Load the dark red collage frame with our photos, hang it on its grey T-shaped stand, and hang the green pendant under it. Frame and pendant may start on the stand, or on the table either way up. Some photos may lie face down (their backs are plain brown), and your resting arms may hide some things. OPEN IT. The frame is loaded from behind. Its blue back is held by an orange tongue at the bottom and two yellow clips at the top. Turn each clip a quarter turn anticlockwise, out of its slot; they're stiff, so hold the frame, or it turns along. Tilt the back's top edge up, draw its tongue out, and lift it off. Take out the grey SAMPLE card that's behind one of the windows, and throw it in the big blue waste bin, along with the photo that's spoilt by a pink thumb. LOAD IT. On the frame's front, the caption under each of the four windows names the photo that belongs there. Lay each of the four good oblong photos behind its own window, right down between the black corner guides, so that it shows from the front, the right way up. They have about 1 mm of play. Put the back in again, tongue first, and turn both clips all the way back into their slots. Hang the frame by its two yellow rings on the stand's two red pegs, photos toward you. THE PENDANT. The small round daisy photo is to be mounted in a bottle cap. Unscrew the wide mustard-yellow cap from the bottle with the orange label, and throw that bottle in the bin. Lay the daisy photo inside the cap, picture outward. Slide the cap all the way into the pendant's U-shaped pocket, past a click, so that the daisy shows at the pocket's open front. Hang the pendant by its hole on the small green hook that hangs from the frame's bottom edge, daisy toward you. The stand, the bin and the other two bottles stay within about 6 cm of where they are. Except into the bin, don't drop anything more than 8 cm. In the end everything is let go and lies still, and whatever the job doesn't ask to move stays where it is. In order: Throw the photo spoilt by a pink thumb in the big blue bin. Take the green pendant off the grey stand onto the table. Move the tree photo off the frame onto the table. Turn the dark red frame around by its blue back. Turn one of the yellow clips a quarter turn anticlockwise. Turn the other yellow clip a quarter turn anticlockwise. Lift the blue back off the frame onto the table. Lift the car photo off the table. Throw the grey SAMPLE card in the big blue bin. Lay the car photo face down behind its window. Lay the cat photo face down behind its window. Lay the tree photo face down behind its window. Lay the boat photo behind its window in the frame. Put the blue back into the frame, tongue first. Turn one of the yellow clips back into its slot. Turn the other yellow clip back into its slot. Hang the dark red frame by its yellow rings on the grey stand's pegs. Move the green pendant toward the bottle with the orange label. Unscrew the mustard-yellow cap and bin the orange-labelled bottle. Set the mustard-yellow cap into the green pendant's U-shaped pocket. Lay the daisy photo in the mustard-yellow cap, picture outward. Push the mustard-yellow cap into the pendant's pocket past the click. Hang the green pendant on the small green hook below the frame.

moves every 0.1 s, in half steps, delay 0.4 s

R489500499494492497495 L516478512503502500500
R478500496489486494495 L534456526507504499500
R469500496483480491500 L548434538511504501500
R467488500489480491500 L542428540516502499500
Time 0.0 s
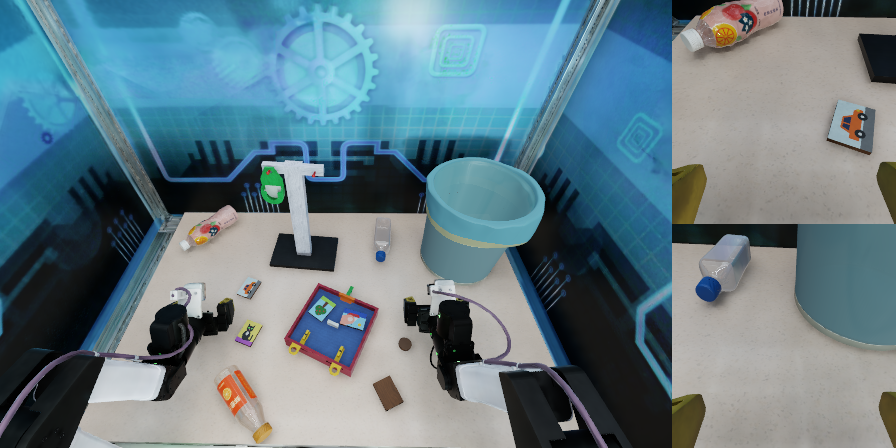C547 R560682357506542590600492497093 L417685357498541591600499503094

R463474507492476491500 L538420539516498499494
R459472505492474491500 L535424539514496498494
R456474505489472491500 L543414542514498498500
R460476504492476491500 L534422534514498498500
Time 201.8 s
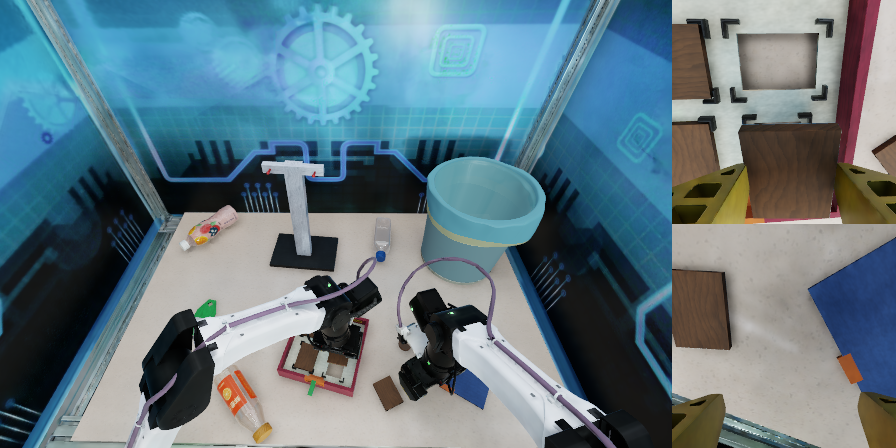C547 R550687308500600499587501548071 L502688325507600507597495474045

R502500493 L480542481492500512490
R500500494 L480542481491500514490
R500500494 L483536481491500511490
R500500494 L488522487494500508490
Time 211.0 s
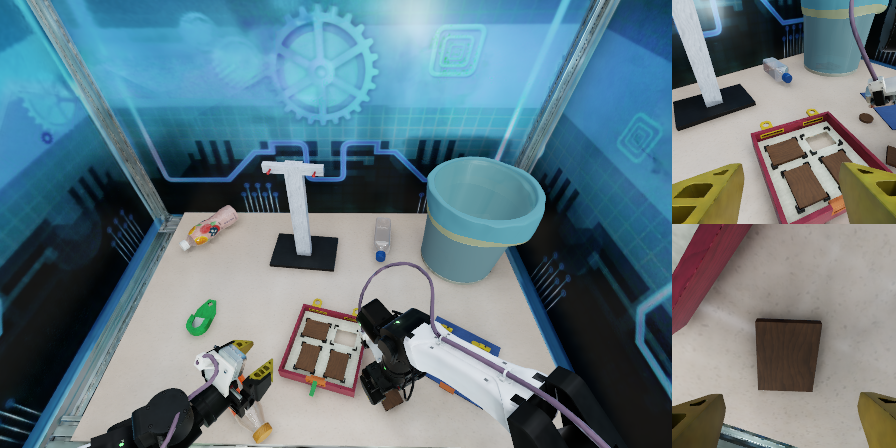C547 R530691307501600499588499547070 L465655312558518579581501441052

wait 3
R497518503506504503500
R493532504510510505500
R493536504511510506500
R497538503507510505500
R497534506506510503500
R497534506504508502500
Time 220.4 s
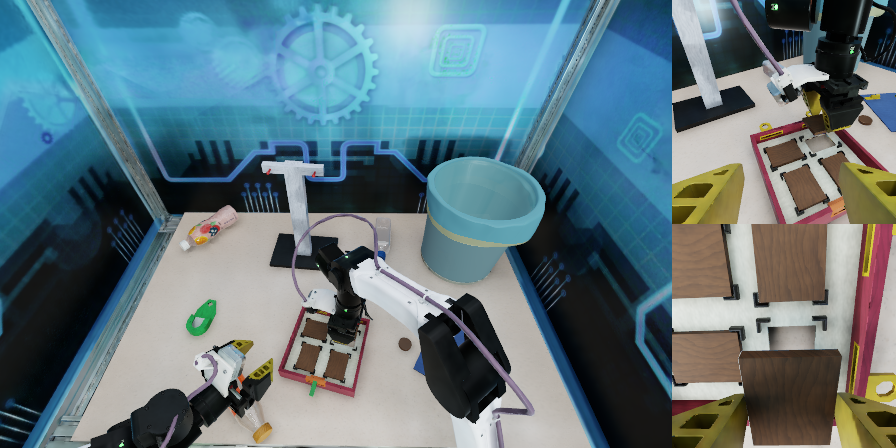C547 R505686338493600500527502596045 L465655312558518579581501441052

R504538510509498489490
R505532509509498489490
R504524510509498489490
R505522509510498491490
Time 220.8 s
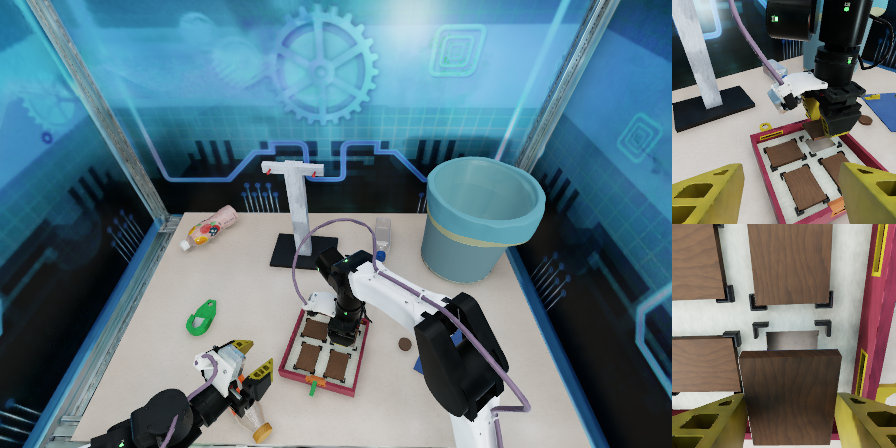C547 R505690338493600500527502596045 L465655312558518579581501441052

R504522507509498489490
R504522507509498489490
R505518506508500490490
R505512506506500495490
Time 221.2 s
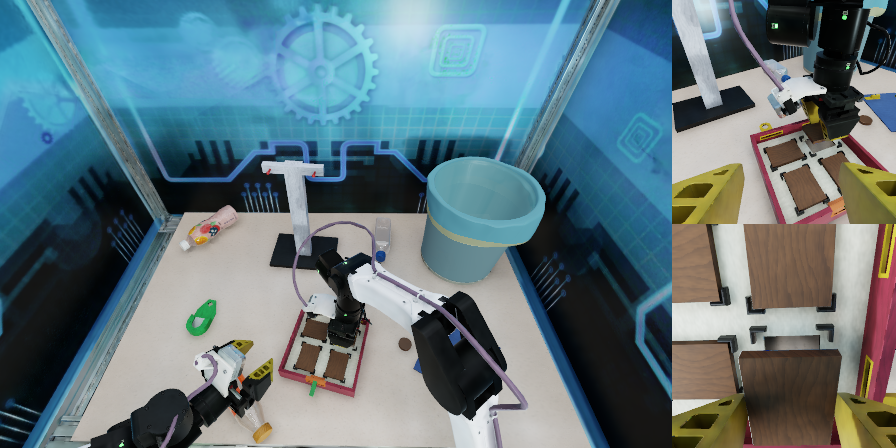C547 R505691338493600500527502596045 L465655312558518579581501441052

R507506505
R503502503
hold
hold
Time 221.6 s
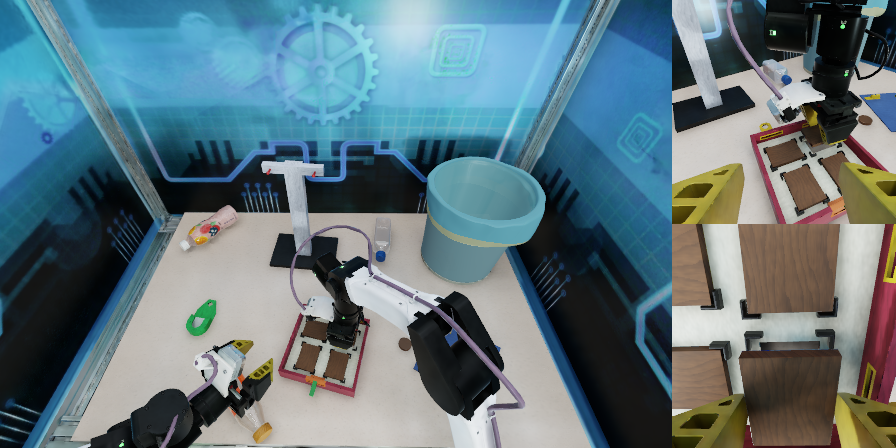C547 R505693338496600503525498597045 L465655312558518579581501441052

hold
hold
R497500500497500500490
R494500500
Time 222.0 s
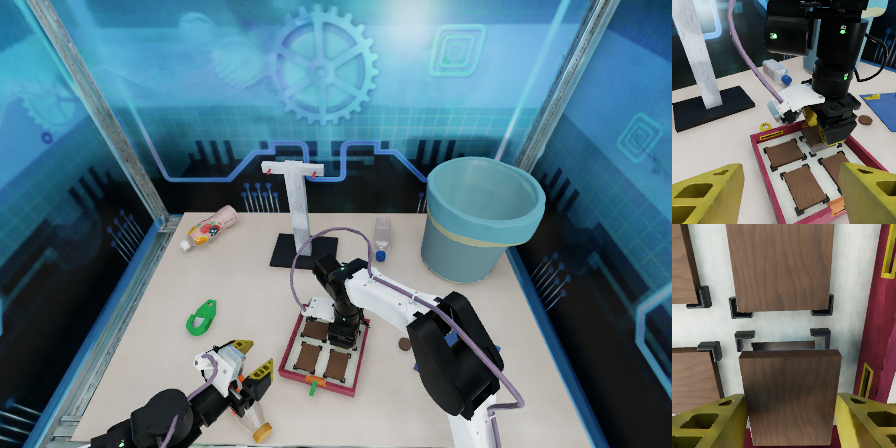C547 R506694339498600504525496597045 L465655312558518579581501441052

R494500500
R496498501
R494496503
R494494503
R496498501499500499490
R497502500
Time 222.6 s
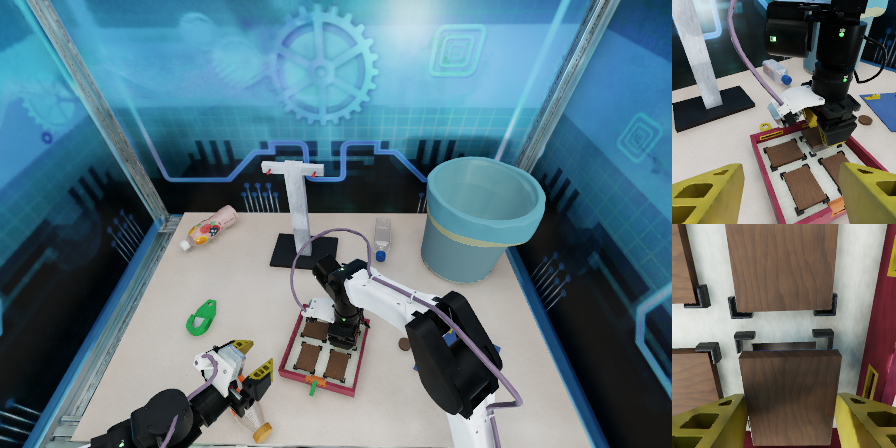C547 R506695339498600504525497597045 L465655312558518579581501441052

R502506496496500496490
R503510492493500495490
R505510493493502495490
R503510492494502497490
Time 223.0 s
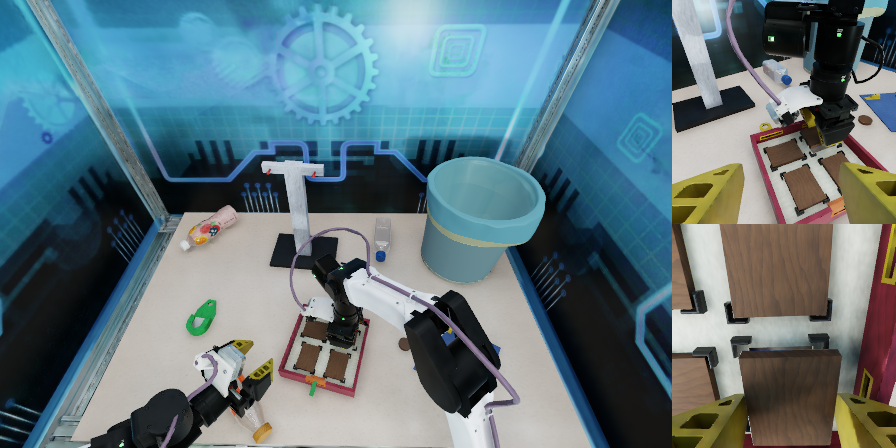C547 R505695339498600504525497597045 L465655312558518579581501441052

R506508492496502496490
R505510490493500495490
R505510490494500497490
R505510490494502497490
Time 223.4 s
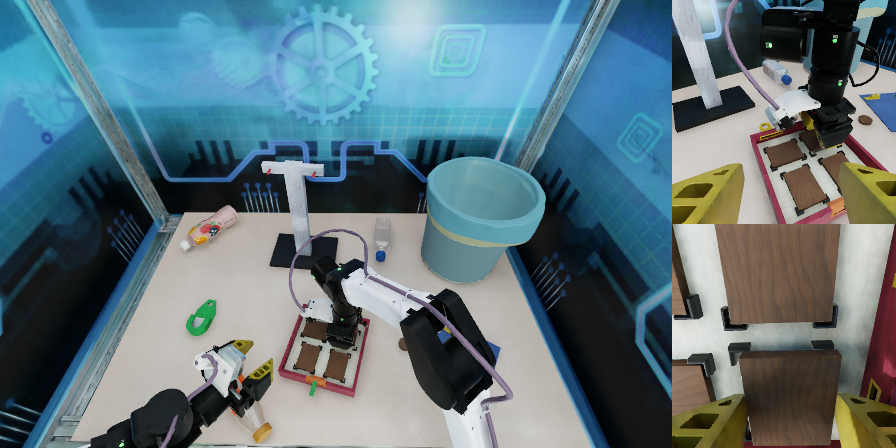C547 R505697339499600502525498597045 L465655312558518579581501441052

R505510490496502496490
R506510492496500496490
R506510492496502496490
R505510490494502497490
R503510492494500497490
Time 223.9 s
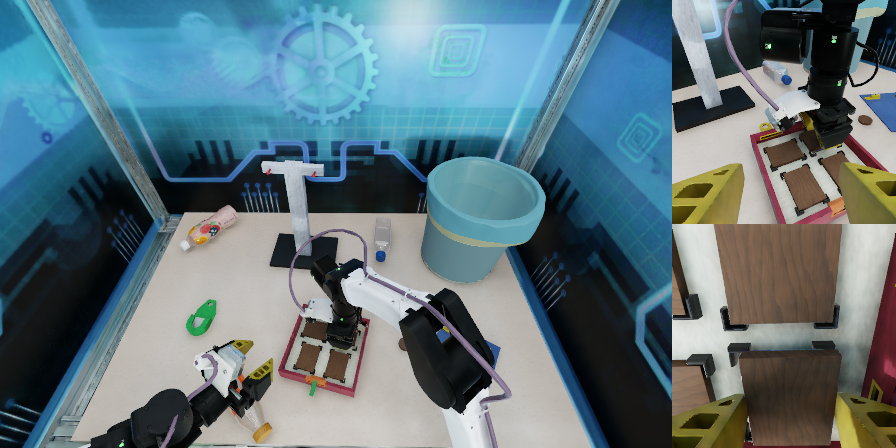C547 R505697339499600502525498597045 L465655312558518579581501441052

R503510492
R503510492
R505510493
R505510493
R505510493
R505508493
R503504494499500499490
R502500496
R501494499501500501490
R499490501
R499484499
R499480496
R500480497
R500480497
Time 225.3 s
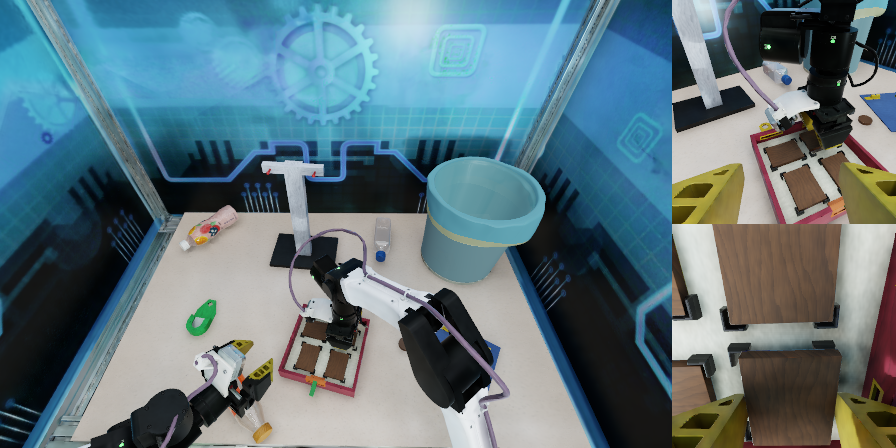C547 R505697339500600501526499597045 L465655312558518579581501441052

R500480497
R500480497
R500482497
R500482497
R499482499
R500482503
R495482510505500506490
R495484510505500506490
R497484511505500506490
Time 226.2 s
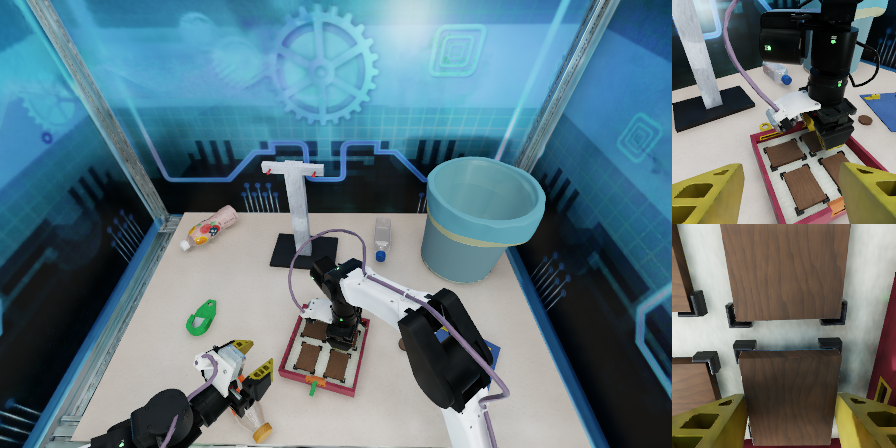C547 R506697337501600499526500597045 L465655312558518579581501441052

R497484508505500506490
R497486508505500506490
R495490507
R497498506
R497504503
R497504503
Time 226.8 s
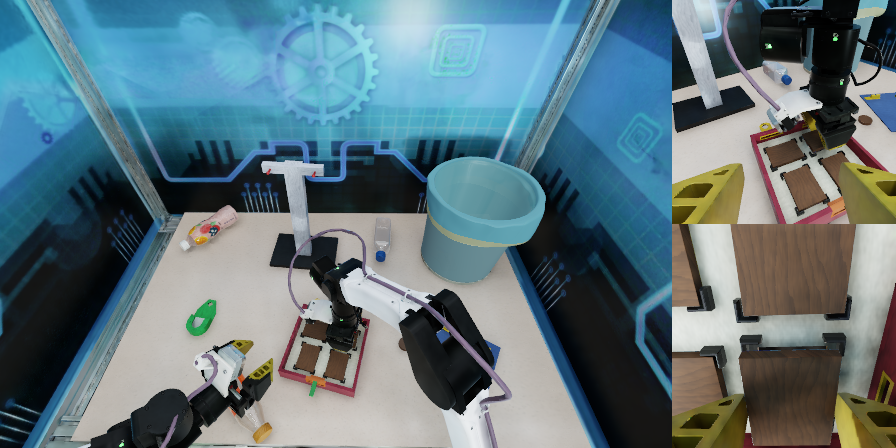C547 R506695338501600500526499597045 L465655312558518579581501441052

R497504503
R497504503
R497504503
R499504501
R499504501
R500504500
R501504499
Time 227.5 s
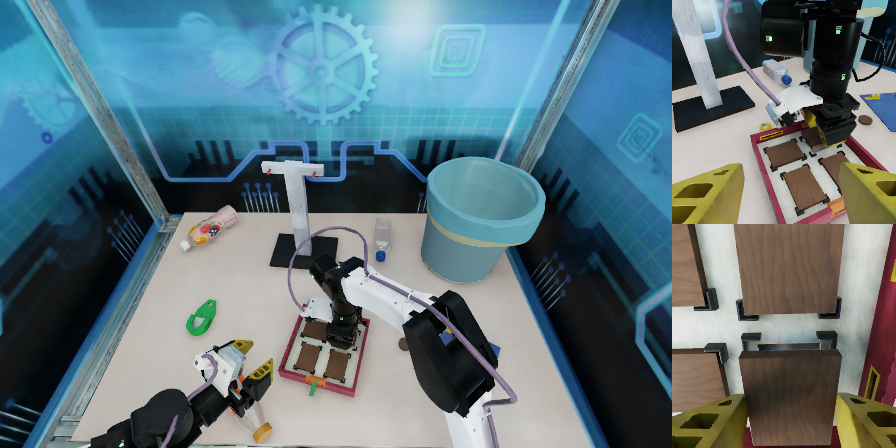C547 R505694338499600502525498597045 L465655312558518579581501441052

R501504499
R503504500500500500490
R504502502503500500490
R504502502
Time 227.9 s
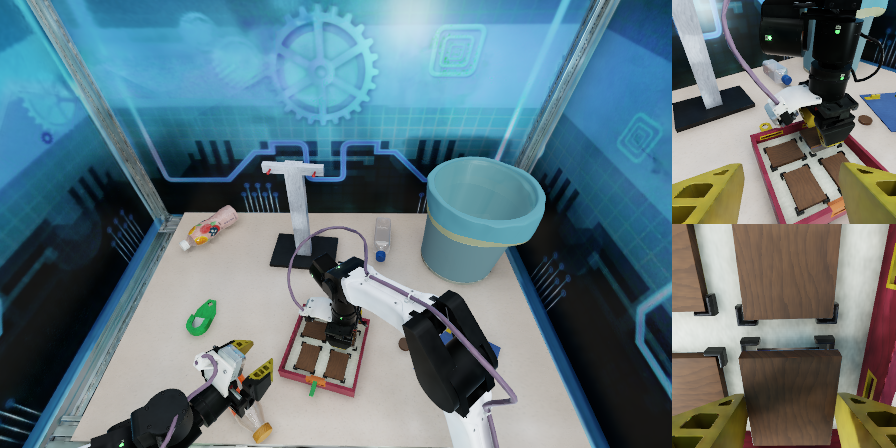C547 R505694338498600502525498597045 L465655312558518579581501441052

R504498502
R501492504
R501492504
R503496503
R504500502
R504504502500500500490
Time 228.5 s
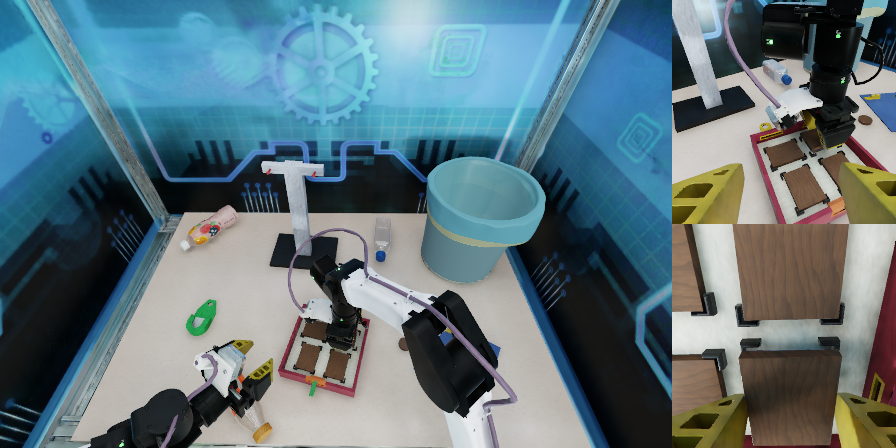C547 R505695338498600502525498597045 L465655312558518579581501441052

R504504502499500499490
R504506502
R503508500497500497490
R501512499
R503516497
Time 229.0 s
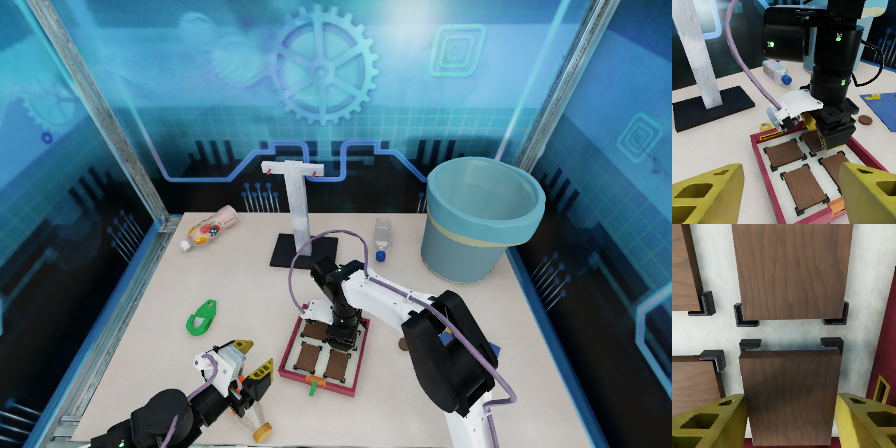C547 R505696338498600502525498597045 L465655312558518579581501441052

R503516497
R503516497
R503516497496500496490
R503514497496500496490
R503514497
R503514497
R503514497
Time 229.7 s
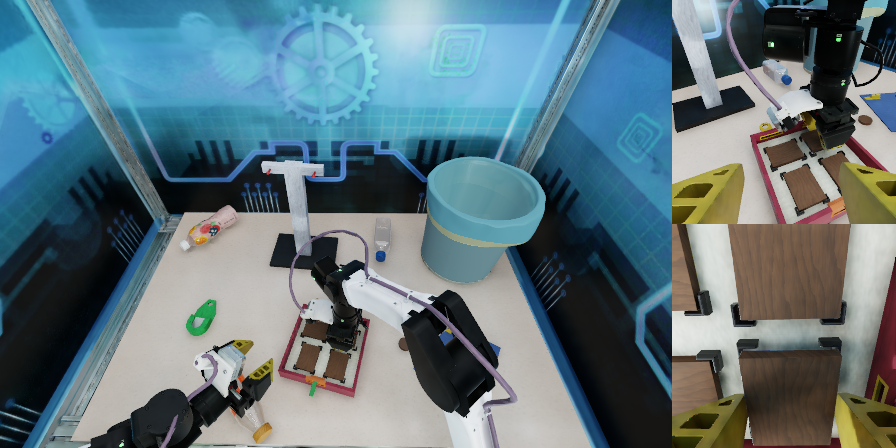C547 R505696338498600502525498597045 L465655312558518579581501441052

R504510499
R501506499
R501506499
hold
R500494503
R500494503
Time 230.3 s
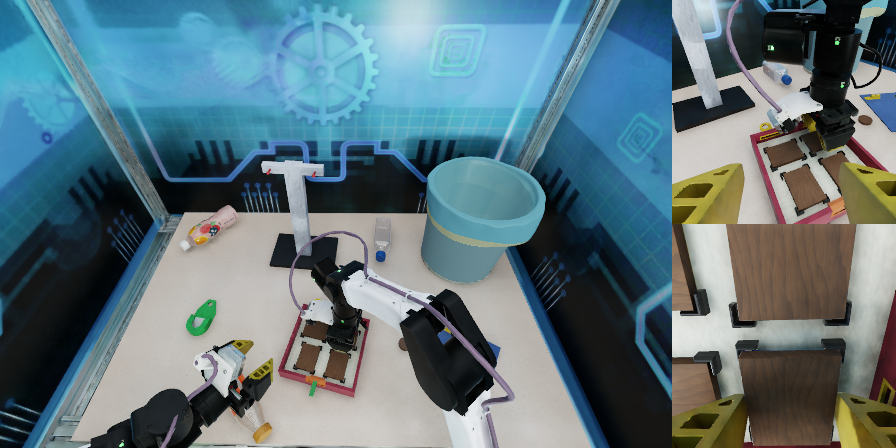C547 R506697338499600501525499597045 L465655312558518579581501441052

R500494503
R500494500
R500496500
R500496500
R500496500
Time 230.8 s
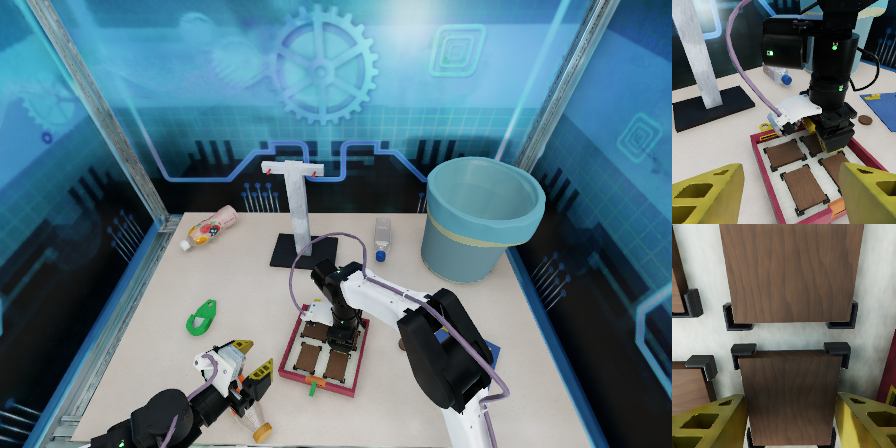C547 R506699338500600500525500597045 L465655312558518579581501441052

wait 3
R500498500500500500514
R500498500500500500506
R500498500500500500505
hold
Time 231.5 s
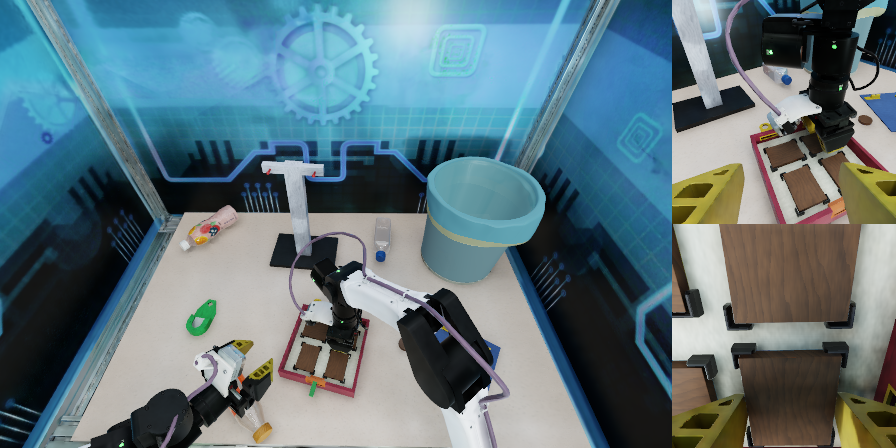C547 R506698338500600500525500597045 L465655312558518579581501441052

hold
hold
hold
hold
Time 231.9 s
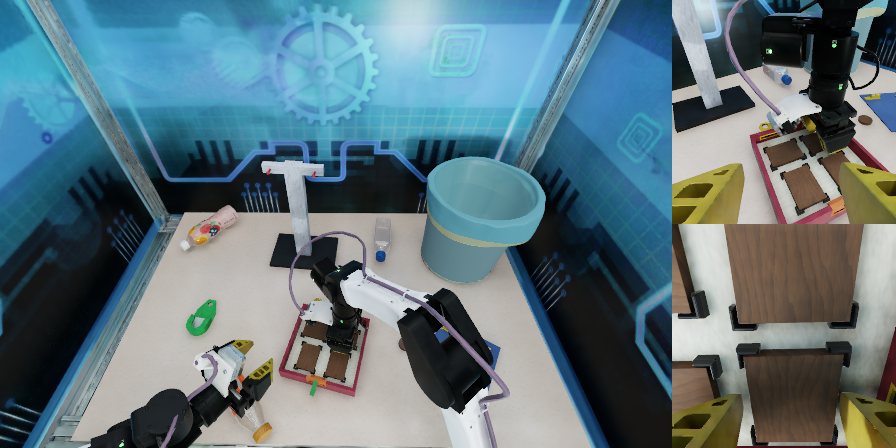C547 R505698338500600500525500597051 L465655312558518579581501441052

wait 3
R500494500501500501500 L515524492491492505493
R499488501503500503500 L529550484484484509493
R499484501 L538564482480478510500
R498478504506500503500 L535558488480468505493
R497472506507500505500 L533532497483460493493
R497468506508500506500 L535516500486458488500
R501452504508502506500 L537520499486458488495
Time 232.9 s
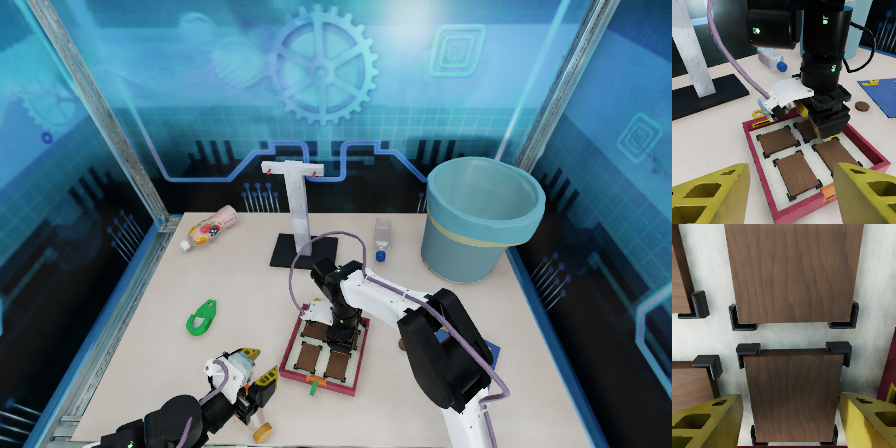C547 R505698338500600500525500597051 L469663309557527578580503440046

R508436503508502506500 L536536495483458493495
R513424502508504506500 L529550490482460500500
R538426498508508506500 L525558489483460505500
R564436493508510506500 L518560487483462508500
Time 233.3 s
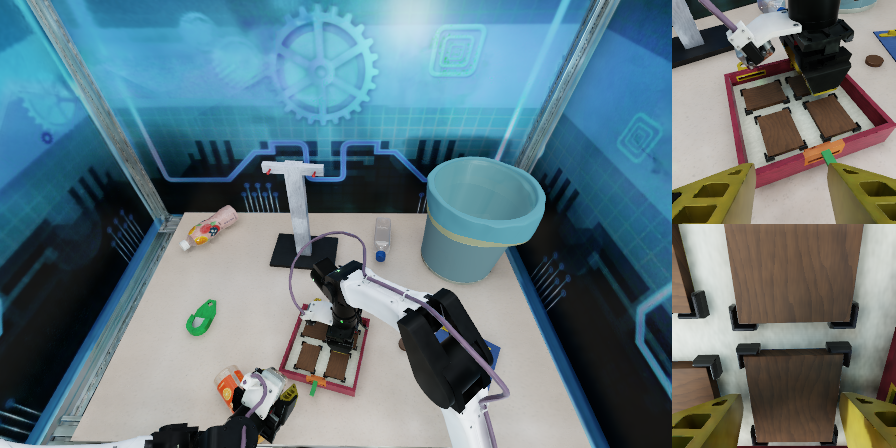C547 R505698338500600500525500597051 L476675305545541579586505449038

R587446486505514506500 L516564485482464510500
R572466481503508503500 L503546492490470509500
R568476479501506501493 L489526497497478508500
R569482478501504501493 L477510502501486507500
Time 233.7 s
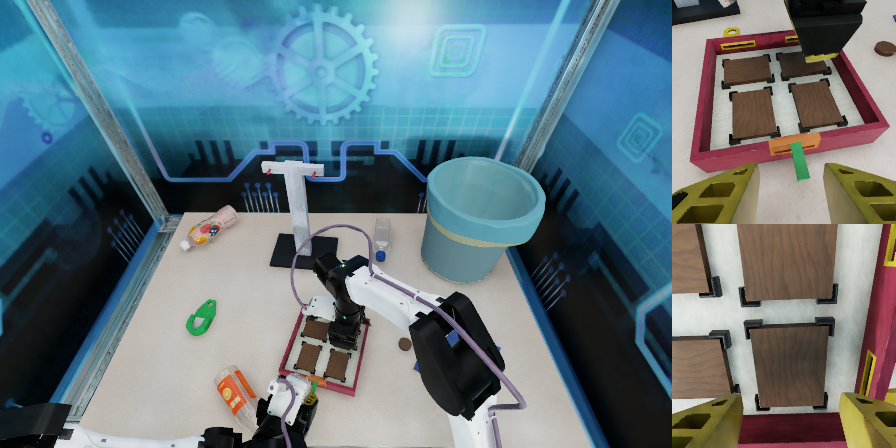C547 R508691338498600503527498596051 L484684303533551579592500461035

R582480474501506501500 L479502503504490507500
R567478485504506504500 L484498503505492509500
R564482485506504503493 L486498505505494509500
R567492482503504500493 L487498504507494507500
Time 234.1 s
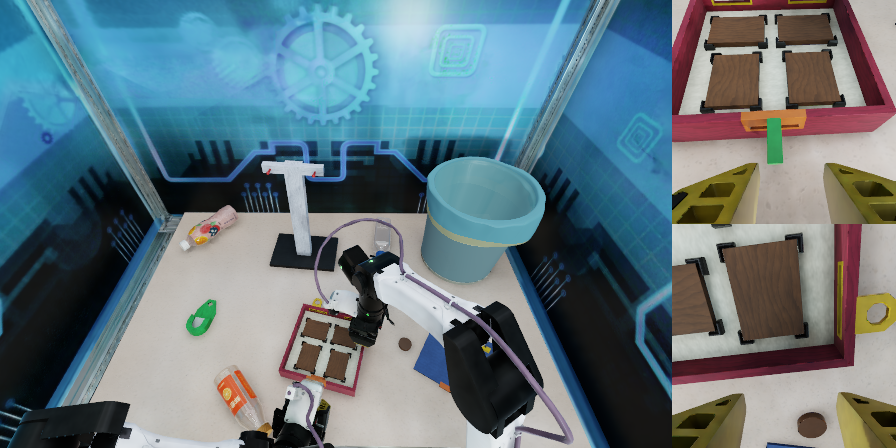C547 R520686336498600504533497594046 L488691301524558578596499472035

R582498480501506499500 L490498504507496507500
R563494489 L493498504505498506500
R564494491503504500492 L494500503504498504500
R569498489503504500492
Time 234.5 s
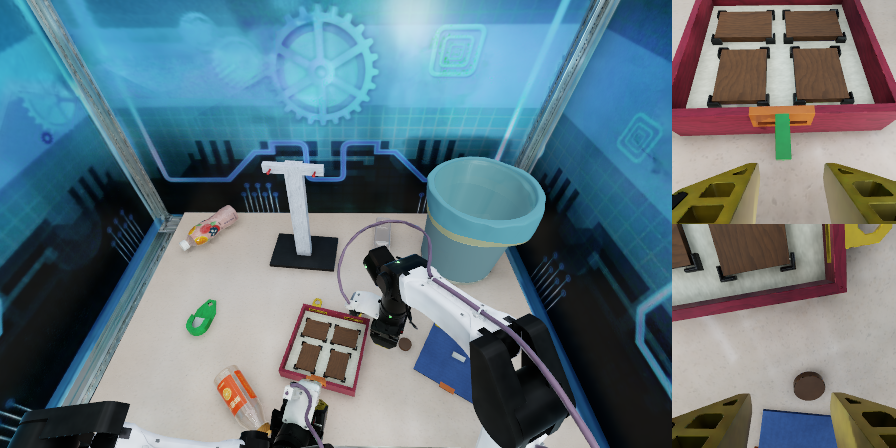C547 R532685334499600504538497592039 L487691301522559578596499474035

R586502487499508499500
R566500489
R563500489501502499500
R567504482500500500500
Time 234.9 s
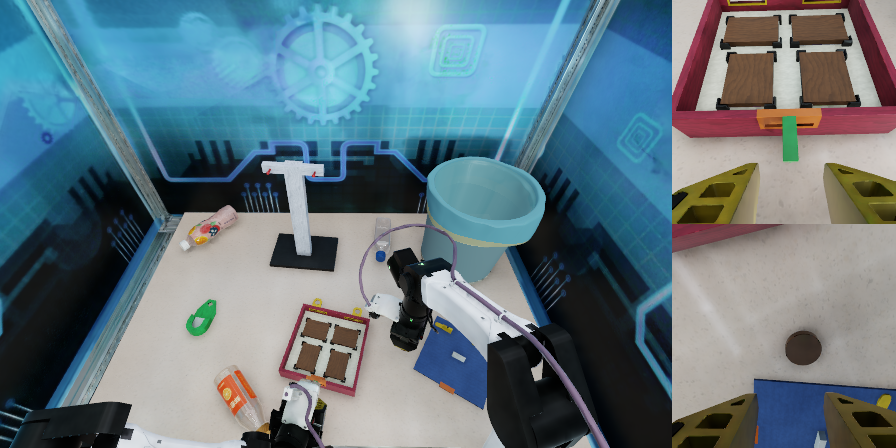C547 R543686332500600502543499590032 L486691301520557580597501475035

R579506480500502500500
R566504486
R550504490504498499500
R541504492506496500500
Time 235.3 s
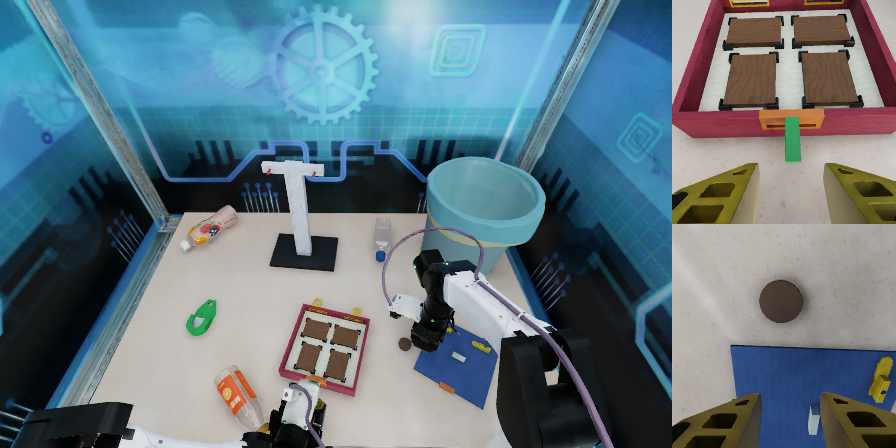C547 R554687331501600499548501588030 L486691301519557580597502476035

R541504495507498499500
R540502499508500500500
R531500502510498499500
R524500503510498499500
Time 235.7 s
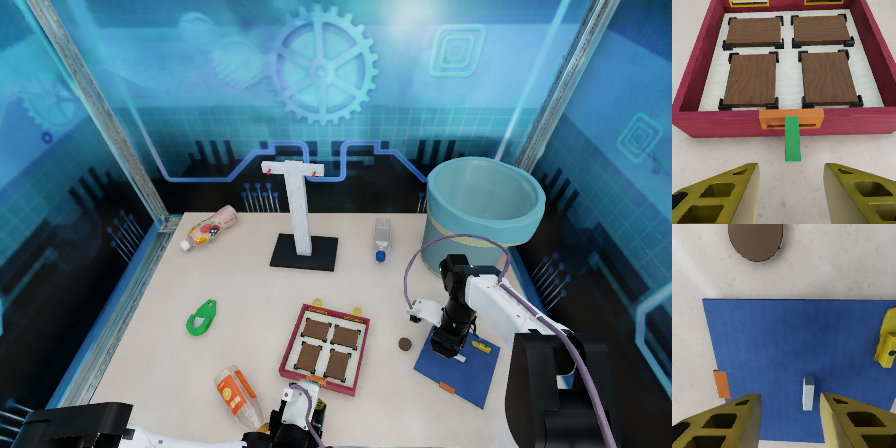C547 R565689328500600495550504586030 L486691301519557580597502476035

R521500500507498499500
R520500501507498499500
R521500500507498499500
R521502500507498499500
